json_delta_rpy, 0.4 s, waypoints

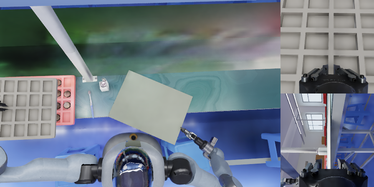R 192 -334 4, 62 79 0, -1 0 -100, 40. L 301 678 297, 1 -18 -98, -100 -3 0, 14. Camera 145 1 1429, 20 -4 -98, -1 -100 4

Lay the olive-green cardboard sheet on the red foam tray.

{"right": {"position": {"x": 7.5, "y": 10.6, "z": 0.4}, "rotation": {"roll": 0.0, "pitch": -0.2, "yaw": 1.2}, "grip": 0.00}, "left": {"position": {"x": -0.1, "y": -0.1, "z": -0.2}, "grip": 0.00}}
